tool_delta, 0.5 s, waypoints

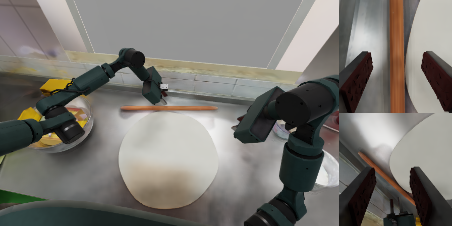R 222 432 310, -14 90 42, -62 25 -75, 30. L -29 559 554, 47 88 8, -2 10 -99, 43. Base. Head 10 50. Camera 648, -1 77 64, 100 1 0

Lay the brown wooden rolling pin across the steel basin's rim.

R500500500500500500501 L494498514503501500492 E499500
